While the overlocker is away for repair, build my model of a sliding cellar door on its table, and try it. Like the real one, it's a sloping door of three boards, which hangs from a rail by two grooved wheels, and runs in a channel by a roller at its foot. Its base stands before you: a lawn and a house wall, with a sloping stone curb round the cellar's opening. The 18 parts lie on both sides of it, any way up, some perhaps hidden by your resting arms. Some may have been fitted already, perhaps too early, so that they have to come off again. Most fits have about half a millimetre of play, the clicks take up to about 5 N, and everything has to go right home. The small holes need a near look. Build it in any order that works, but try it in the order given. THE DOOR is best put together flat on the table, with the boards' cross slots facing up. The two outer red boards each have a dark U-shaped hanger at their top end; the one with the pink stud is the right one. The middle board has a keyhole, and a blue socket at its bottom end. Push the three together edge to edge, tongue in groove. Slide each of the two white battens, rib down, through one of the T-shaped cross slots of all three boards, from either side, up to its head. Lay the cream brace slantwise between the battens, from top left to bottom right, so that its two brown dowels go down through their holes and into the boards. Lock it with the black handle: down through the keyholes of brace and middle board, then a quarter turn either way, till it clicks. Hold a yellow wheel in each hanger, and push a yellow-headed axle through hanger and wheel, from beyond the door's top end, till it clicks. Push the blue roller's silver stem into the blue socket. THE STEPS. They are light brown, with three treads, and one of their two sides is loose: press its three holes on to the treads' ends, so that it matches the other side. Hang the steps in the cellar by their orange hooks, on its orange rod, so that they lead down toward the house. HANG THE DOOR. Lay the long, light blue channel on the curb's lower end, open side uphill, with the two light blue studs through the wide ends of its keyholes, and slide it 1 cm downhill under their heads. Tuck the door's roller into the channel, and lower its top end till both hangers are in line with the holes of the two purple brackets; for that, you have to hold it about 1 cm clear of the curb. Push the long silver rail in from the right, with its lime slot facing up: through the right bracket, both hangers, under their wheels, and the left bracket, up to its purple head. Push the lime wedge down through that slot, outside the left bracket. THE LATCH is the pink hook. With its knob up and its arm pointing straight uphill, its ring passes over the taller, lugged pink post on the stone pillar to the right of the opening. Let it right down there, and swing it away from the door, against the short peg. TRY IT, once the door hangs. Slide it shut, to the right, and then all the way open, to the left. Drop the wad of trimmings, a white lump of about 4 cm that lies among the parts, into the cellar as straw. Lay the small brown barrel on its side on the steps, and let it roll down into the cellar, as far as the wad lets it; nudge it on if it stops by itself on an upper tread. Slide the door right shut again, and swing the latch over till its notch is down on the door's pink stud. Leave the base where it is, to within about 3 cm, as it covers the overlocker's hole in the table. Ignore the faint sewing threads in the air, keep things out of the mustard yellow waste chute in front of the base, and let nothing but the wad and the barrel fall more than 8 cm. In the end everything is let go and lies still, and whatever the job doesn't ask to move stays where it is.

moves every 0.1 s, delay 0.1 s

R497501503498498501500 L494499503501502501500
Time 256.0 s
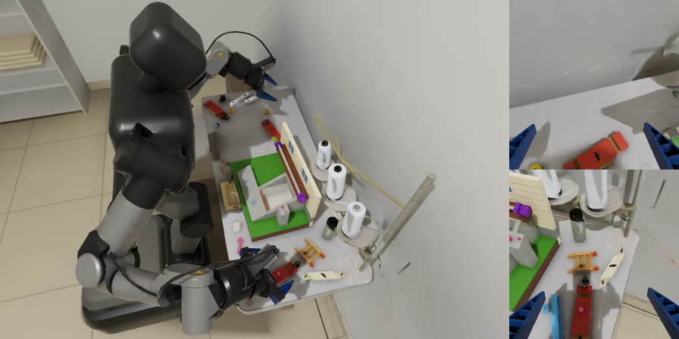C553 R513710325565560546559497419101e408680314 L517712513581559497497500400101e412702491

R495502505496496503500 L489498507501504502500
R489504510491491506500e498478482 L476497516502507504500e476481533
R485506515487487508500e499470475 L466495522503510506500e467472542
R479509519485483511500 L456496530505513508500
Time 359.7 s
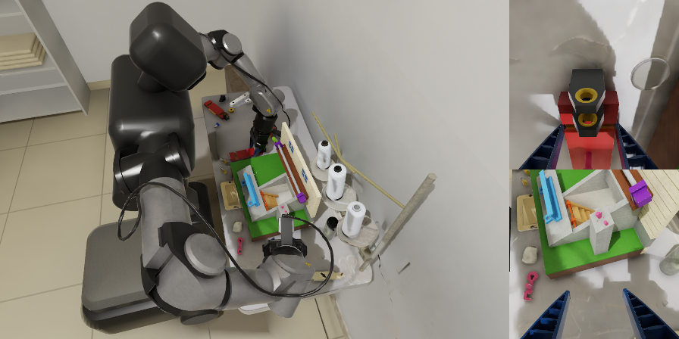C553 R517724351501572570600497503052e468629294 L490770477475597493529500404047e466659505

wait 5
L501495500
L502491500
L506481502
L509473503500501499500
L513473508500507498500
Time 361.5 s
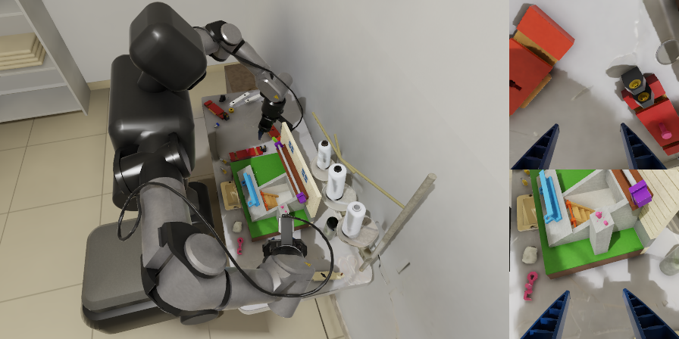C553 R517724351501572570600497503052e468629294 L503758498482598508459500409057e467652507

L512503526501527500500
L514502527502527501500
L514502527503526501500
L512502524502524502500
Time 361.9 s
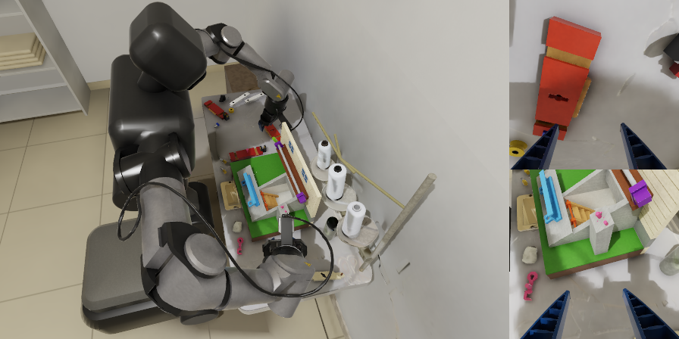C553 R517724351501572570600497503052e468629294 L508759510486597517425501434057e467654506

L511501522502521502500
L507501516502514501500
L504501510501509501500
L502501504501505501500
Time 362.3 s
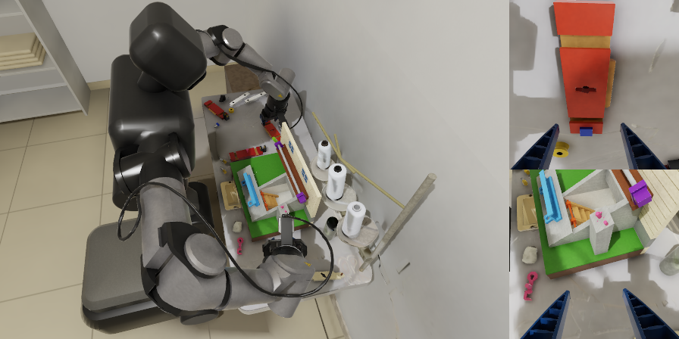C553 R517724351501572570600497503052e468629294 L511760516488597522412500453057e468655505

hold
hold
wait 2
L500507503
L499513505
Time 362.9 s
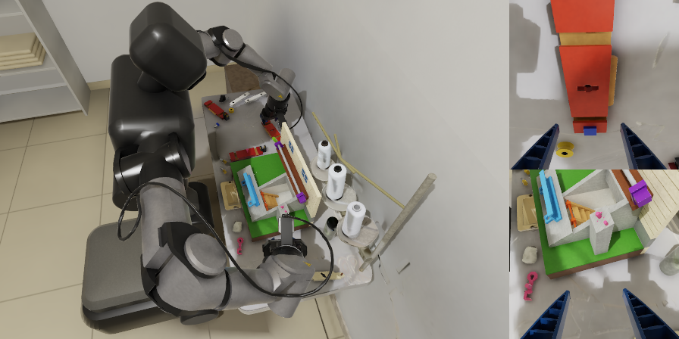C553 R517724351501572570600497503052e468629294 L512761517489597523411500454057e468656504

L497511504
L498509503
L499510503
L498510502
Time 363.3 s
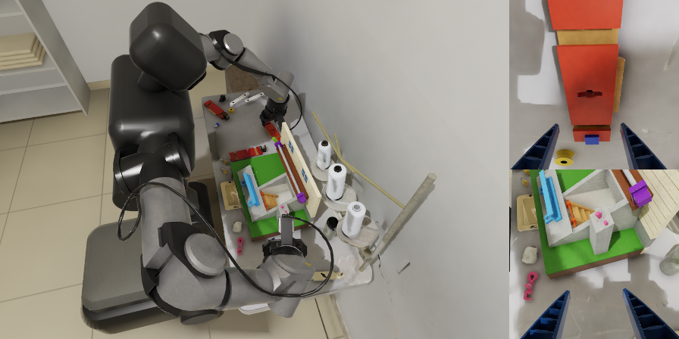C553 R517724351501572570600497503052e468629294 L511765519488597523411500454057e468659503

L499508501
L499506501
L499505500
L499505500
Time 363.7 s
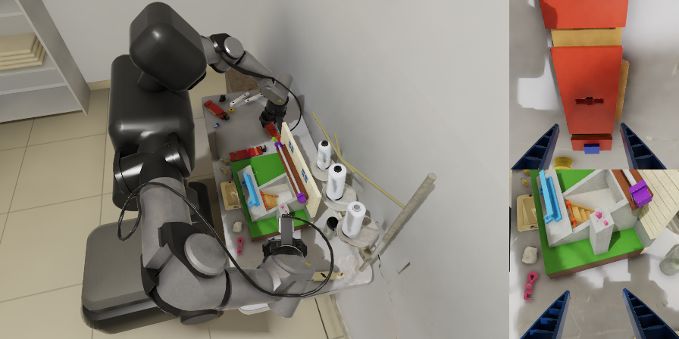C553 R517724351501572570600497503052e468629294 L510768520488596524411500454057e468661502

L499506500
L499505500
L500503499500499500460
L500501499500499500460
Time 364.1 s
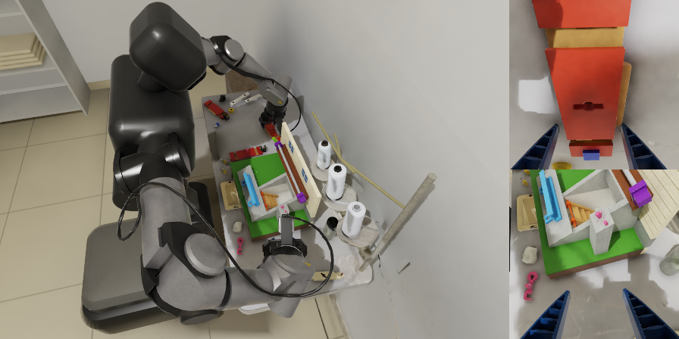C553 R517724351501572570600497503052e468629294 L510769520488596524411500454043e468662501

L500501499500500500460
L500501499500500500460
L499501499500500500460
L499501499500500500460
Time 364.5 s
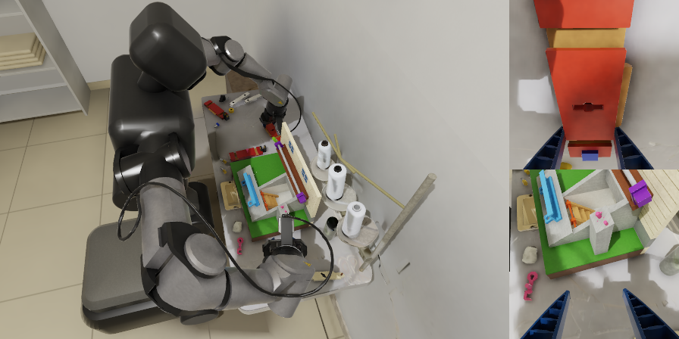C553 R517724351501572570600497503052e468629294 L510769520488596524411501454042e468662501

hold
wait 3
L500495499
L499490499
L498480499500498500490
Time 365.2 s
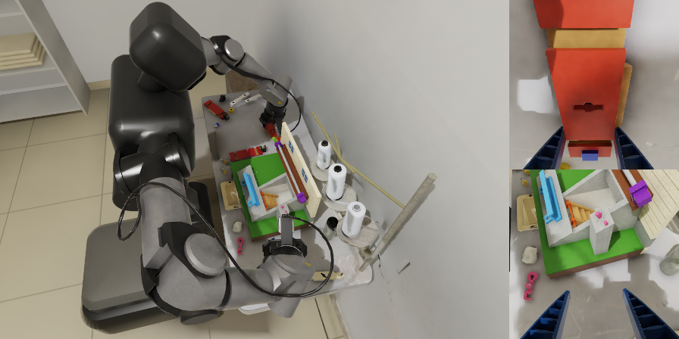C553 R517724351501572570600497503052e468629294 L510768519488596523411500454042e468660503

L496473498500495499490
L490476491499488498490
L483482486498482498490
L475490479497477498490
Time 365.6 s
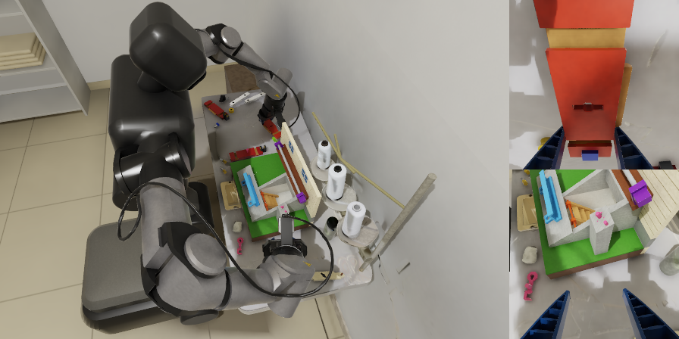C553 R517724351501572570600497503052e468629294 L505759515486597520421501439042e465653509

L472495476498473498490
L470498475498472499490
L469499475498471499490e482499516
L469499475498471500490e481501516
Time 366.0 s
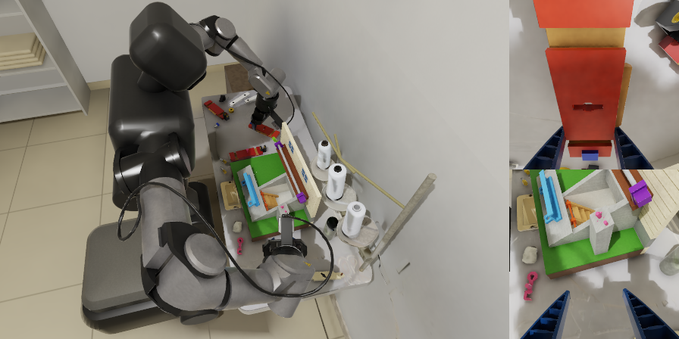C553 R517724351501572570600497503052e468629294 L493758505482598510455501411042e459650515

L468499475498472501490
L468498475499471501490
L469498475499471502490
L471501476499473503490
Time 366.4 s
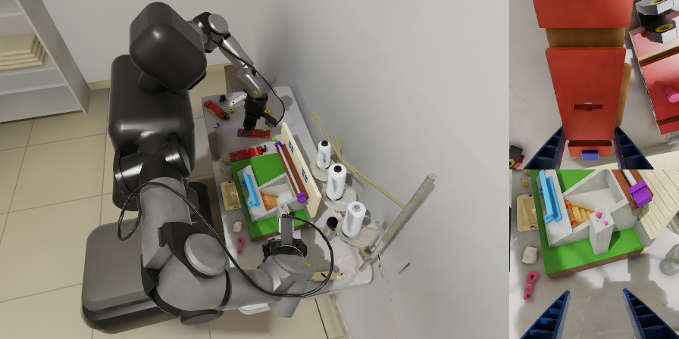C553 R517724351501572570600497503052e468629294 L479758494478597500499500400042e453650520

L472503477500475503490
L478509483500482502490
L485516490500488502490e492514502
L492516495500493502490e495516499
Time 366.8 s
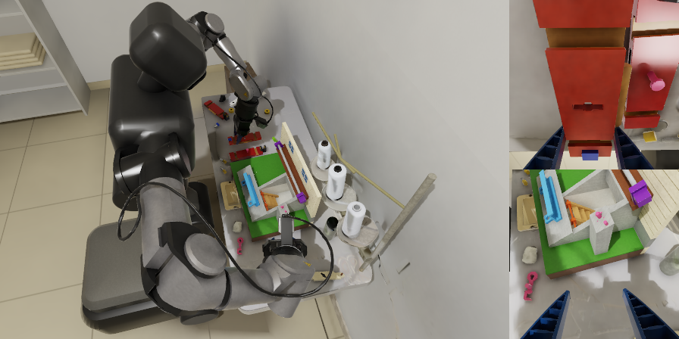C553 R517724351501572570600497503052e468629294 L470761487475597493528500404042e449652522

L497513497
L501506500
L501502500
hold
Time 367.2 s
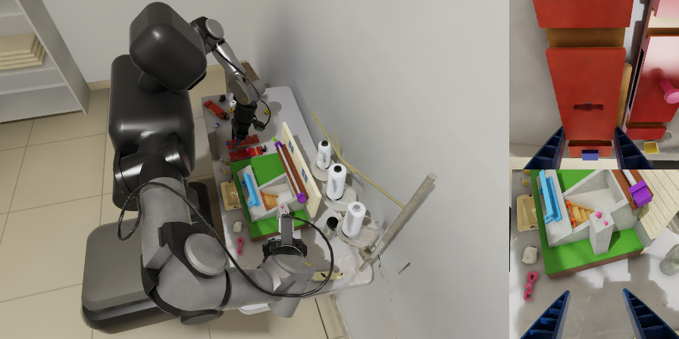C553 R517724351501572570600497503052e468629294 L469764486474596493530501405042e449655521

hold
L501504500
L501507500
L500507500
L499506500
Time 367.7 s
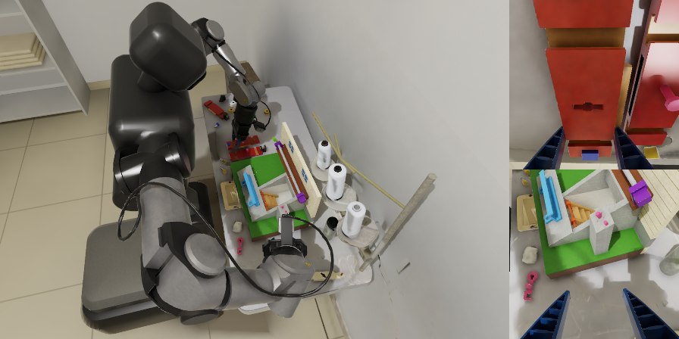C553 R517724351501572570600497503052e468629294 L470766486475596492530500404042e449656521

L499506500500501500490
L500506500
L500506500
L499504500
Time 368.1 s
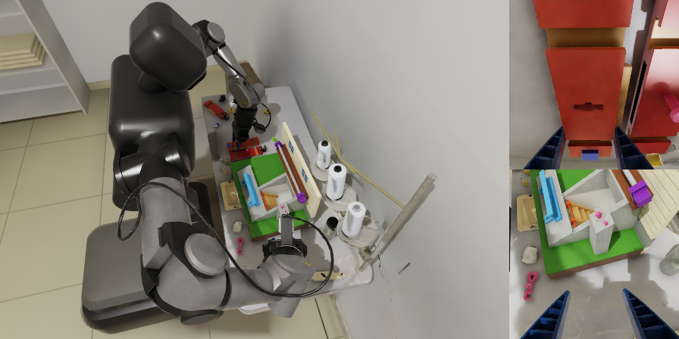C553 R517724351501572570600497503052e468629294 L470769486475597493529500404042e449658520

L499502501
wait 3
L499501500
L498501500
L498501500
hold
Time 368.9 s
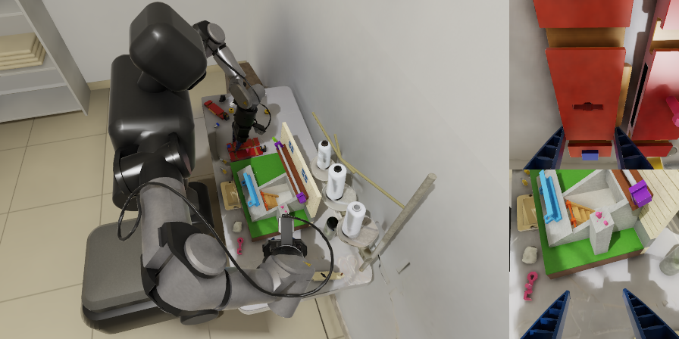C553 R517724351501572570600497503052e468629294 L470769486475597493529500404042e449658520

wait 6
L498500500
L497500500
L497500500
L498500501
hold
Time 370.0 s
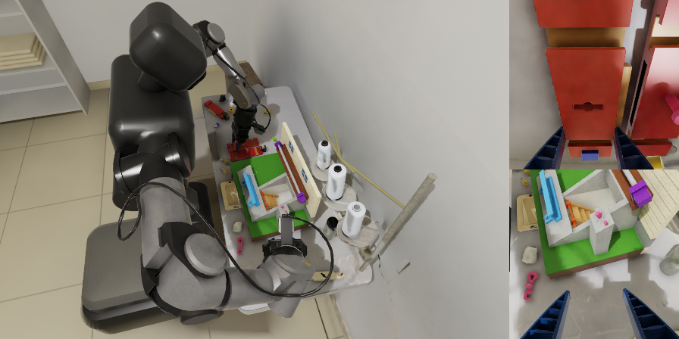C553 R517724351501572570600497503052e468629294 L469769485475597492529500404042e449658520

hold
hold
L500500500500500500514
L500500500500500500506
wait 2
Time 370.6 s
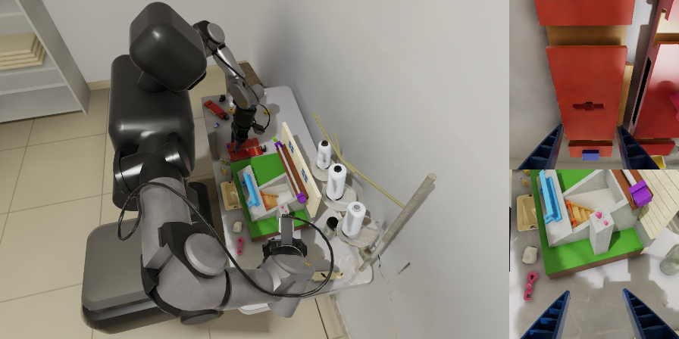C553 R517724351501572570600497503052e468629294 L469769485475596493529500404047e449658520

hold
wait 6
L502495500
L503489501
L505479504500501499500
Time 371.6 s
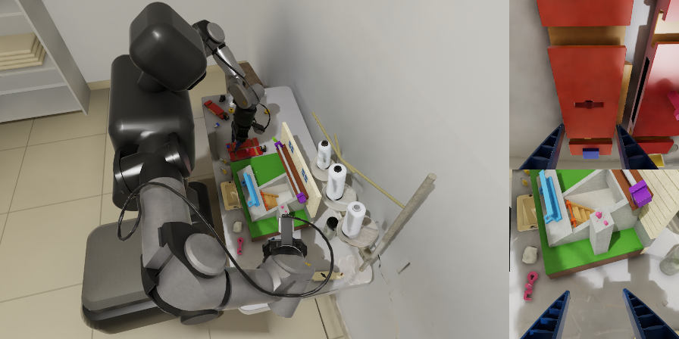C553 R517724351501572570600497503052e468629294 L470767486475596493529500404047e449656521

L506472506500503499500
L501475517500510499511
L496481527500516498511
L486492540500522498506
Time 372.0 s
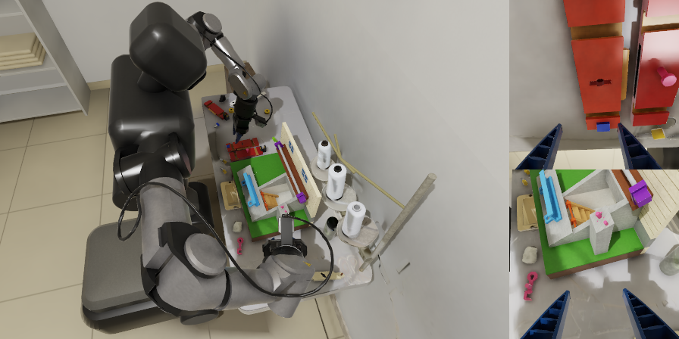C553 R517724351501572570600497503052e468629294 L470757493476597496515499401057e445650524

L480500549501527498500
L476504552501528500500e472494512
L476504551501529500500e472495510
L476505552501529501500
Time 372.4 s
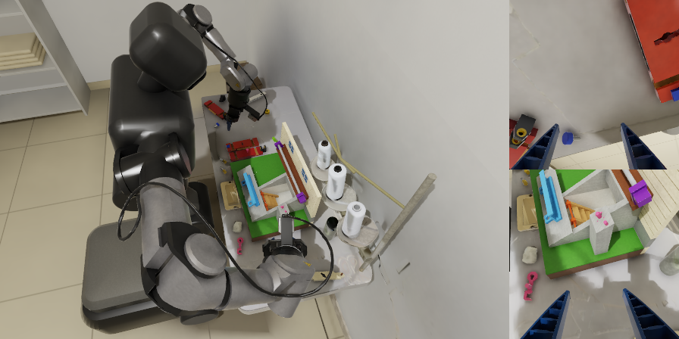C553 R517724351501572570600497503052e468629294 L462758514480598507471500404057e436645529

L476505552501529502500
L478504549502526502500
L479504545502524502500
L484503531501516502500
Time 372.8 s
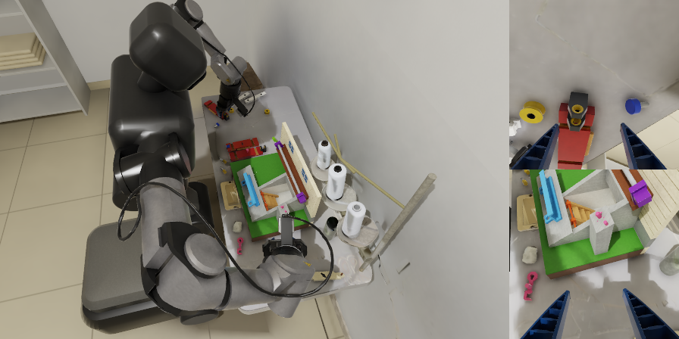C553 R517724351501572570600497503052e468629294 L454759534483597516433501425057e428642531

L488502521501509502500
L495501510501505501500
L496501504
L498501500
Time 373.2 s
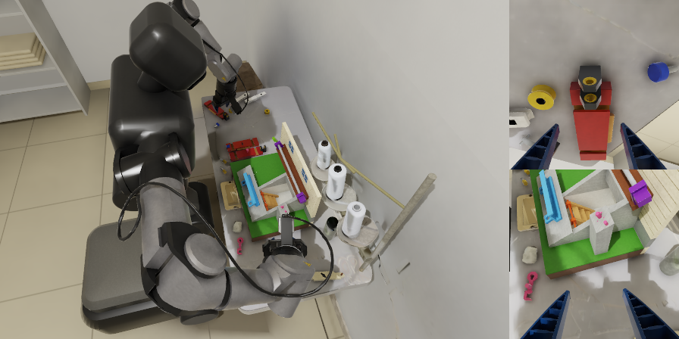C553 R517724351501572570600497503052e468629294 L452760539483597519428501431057e426640531

L497501499
L497501499
L498501500
hold
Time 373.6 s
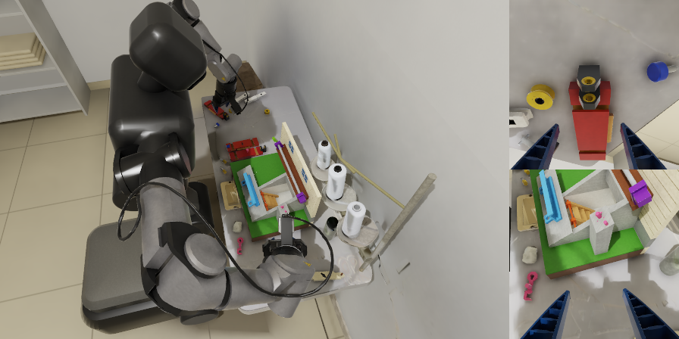C553 R517724351501572570600497503052e468629294 L451760539483597519428501431057e426641531

hold
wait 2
L497508502
L496513504
L497510503
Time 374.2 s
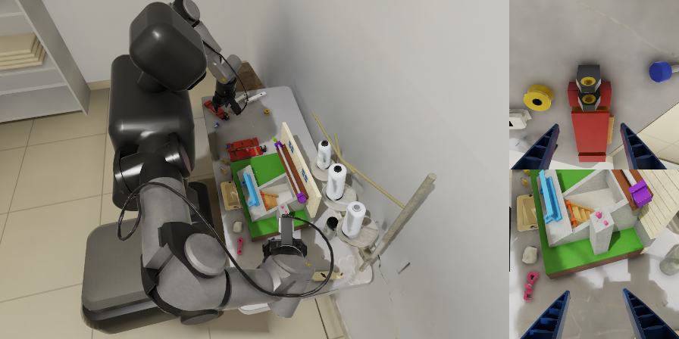C553 R517724351501572570600497503052e468629294 L450762540482597519428500431057e426642531

L499509502
L499510502
L498509502
L499507502
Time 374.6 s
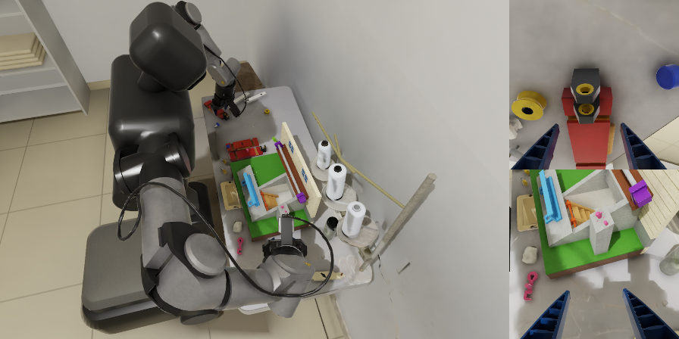C553 R517724351501572570600497503052e468629294 L449766541482597519428500431057e427645531

L500506501
L500505501
L500505501
L500505501
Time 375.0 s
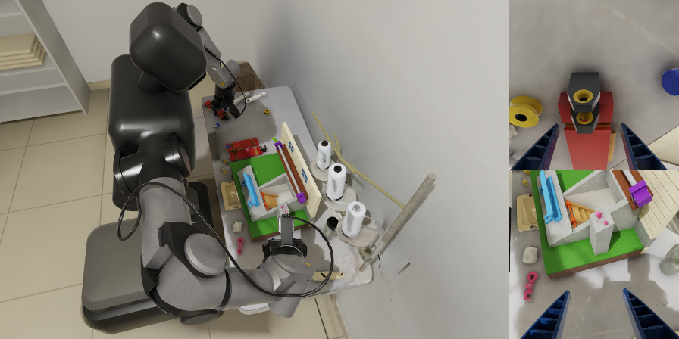C553 R517724351501572570600497503052e468629294 L449768541482596519428500431057e428646531

L501504501
L501502501500500500460
L501501500500500500460
L501501500499500500460
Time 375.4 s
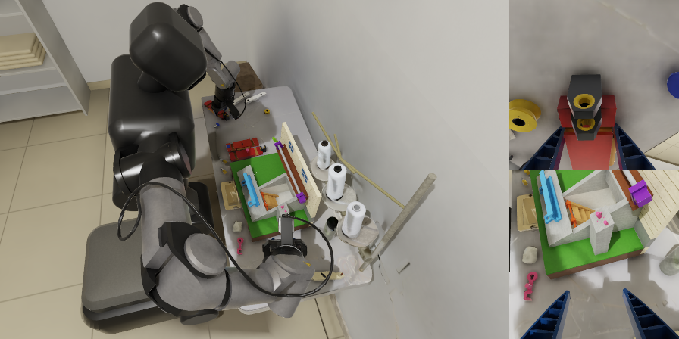C553 R517724351501572570600497503052e468629294 L449769542482596519428500431041e428647531

L501501500499500500460
L501500500500500500460
L501500499500500500460
L501501499
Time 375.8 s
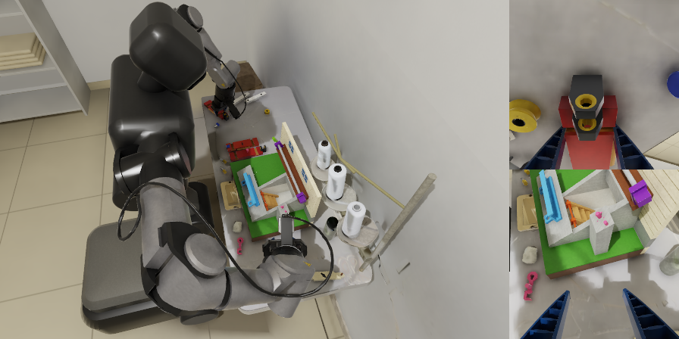C553 R517724351501572570600497503052e468629294 L449769542482596519428500431042e428646531

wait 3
L501495500
L501490500
L503481498500498499490
L506475496500496499490
L516476488500489498490
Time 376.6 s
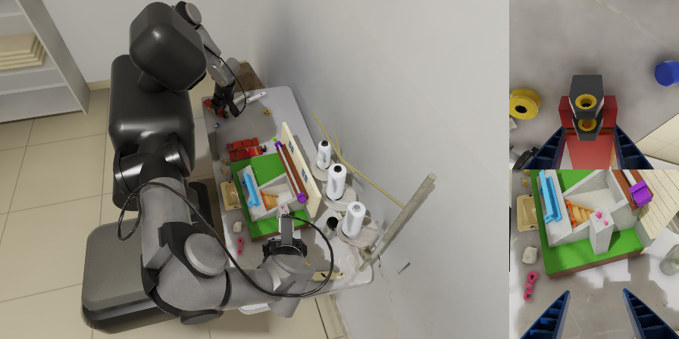C553 R517724351501572570600497503052e468629294 L449763540481596518430499429042e427644531

L523481481500483497490
L531489472499478497490
L534495466499474498490
L537497465499473498490
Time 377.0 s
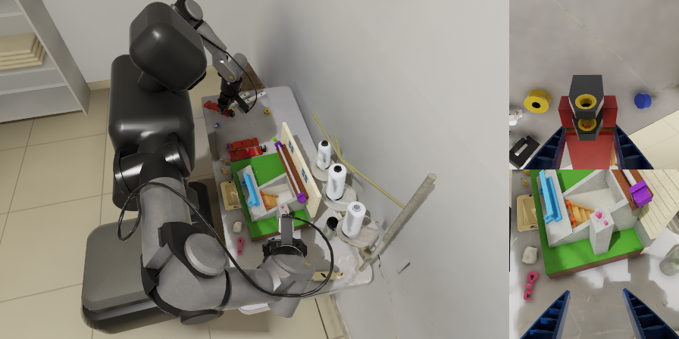C553 R517724351501572570600497503052e468629294 L459758529478597510458500409042e432644530

L537498466499473498490
L537498466500472499490e521519490
L536497465500472500490e522519488
L533501466499474501490
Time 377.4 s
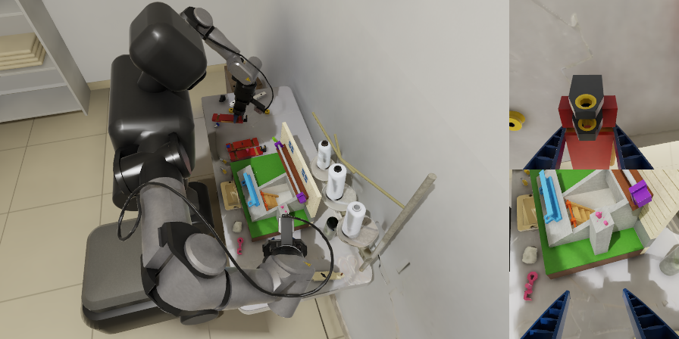C553 R517724351501572570600497503052e468629294 L473758515476597500500500400042e441650526

L531504470500476502490
L524509478500482501490
L517513484500489500490
L509513493500494500490
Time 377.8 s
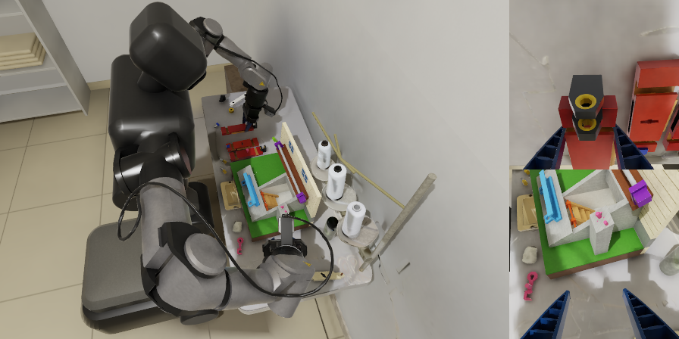C553 R517724351501572570600497503052e468629294 L482762506475597494527501404042e449656521

L503512497
L501507500
L501502499
hold
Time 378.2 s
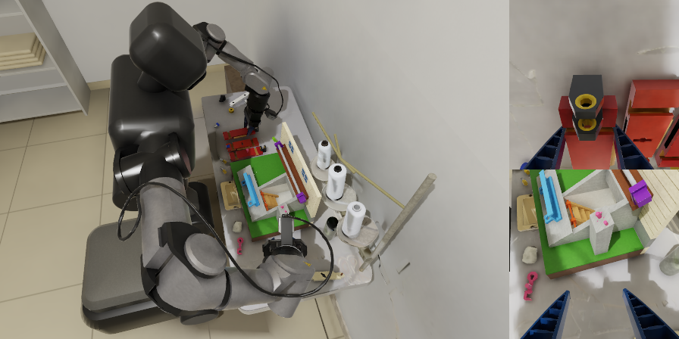C553 R517724351501572570600497503052e468629294 L483765505475596493528500404042e451659519

hold
L501503501
L501507501
L500507501
L499506500
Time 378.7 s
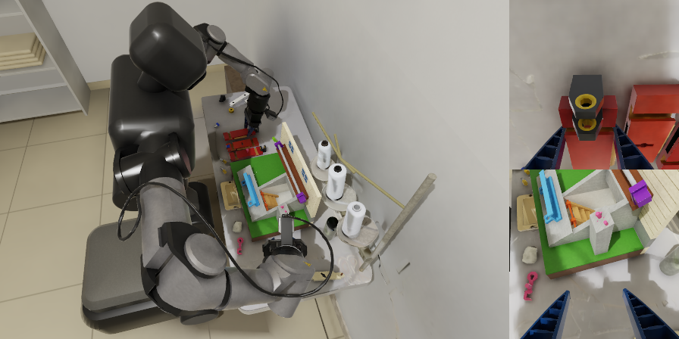C553 R517724351501572570600497503052e468629294 L483767505475597493528500404042e451660518

L500506501
L500504501
L500504500
L500505500
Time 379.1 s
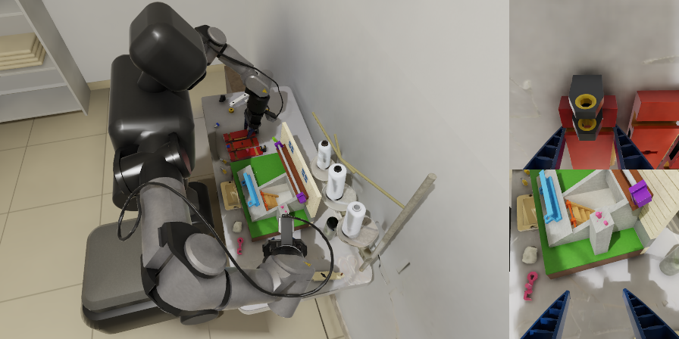C553 R517724351501572570600497503052e468629294 L483768505475597493528500404042e451662518

L500504500
L500501501
hold
hold
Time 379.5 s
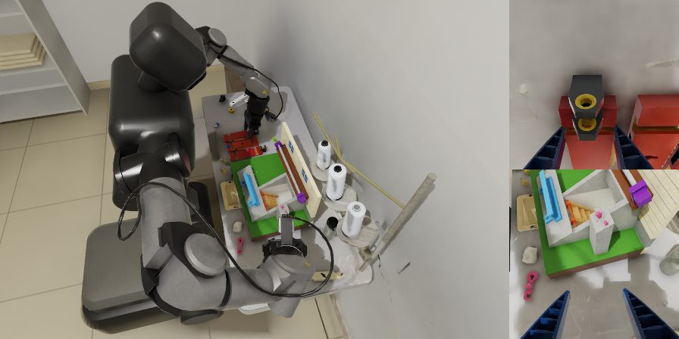C553 R517724351501572570600497503052e468629294 L483769505475597493528500404042e451662517

hold
L500500500500500500514
L500500500500500500506
hold
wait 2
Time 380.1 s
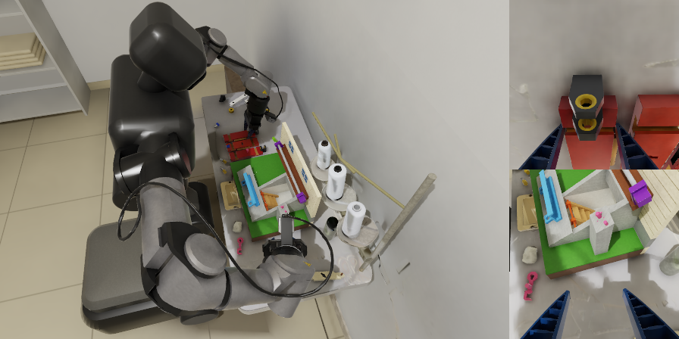C553 R517724351501572570600497503052e468629294 L483769505475597493528500404047e451662517

hold
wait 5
R498501507500499499460 L502495501
R496502514500499499460 L503490501
R491505530500498501462 L506480502
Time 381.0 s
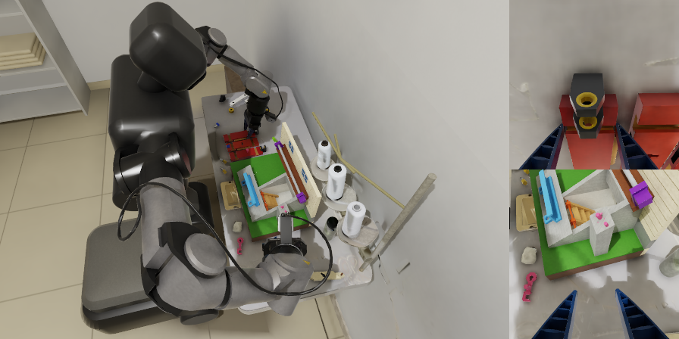C553 R517725354501572570600496503018e469630294 L483768505475596493528500404047e451661518

R487507542500497501482 L508473502499501500500
R484507554502496500500 L508474503496506497500
R483508557501497500500 L505479503493510495500
R482508560501496500500 L498490504489514493500
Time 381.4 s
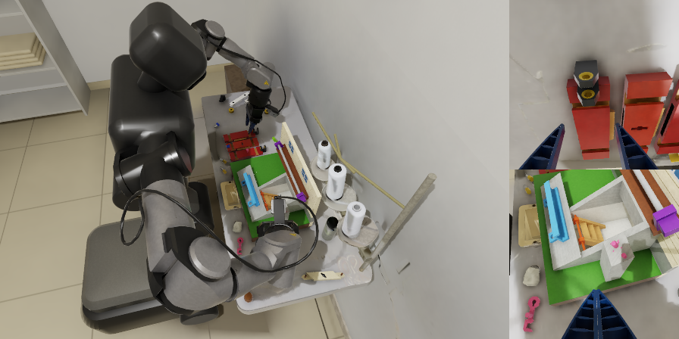C553 R511729373498572569600497506000e472636295 L485758506477597490519494402047e449656521

R482507561502496500500 L494499504486518491500
R482507561502496500500 L490504505485519490500
R482507560501495500500e522533517 L492504505485520489500
R482507560501495500500e523536522 L491505506487519488500
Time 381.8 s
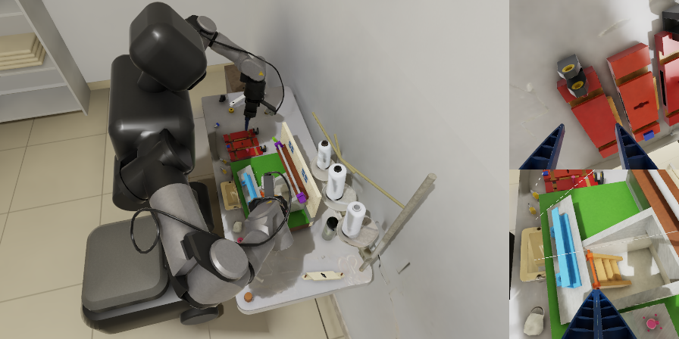C553 R504733397494572569599498510000e479647301 L483759507486596474484472405047e441656525

R482507561502496500500 L491505506487518487500
R481508560501496500500 L490505506488519486500
R481507559501496500500 L491505507489518484500
R481509559501495500500 L491505506489518484500
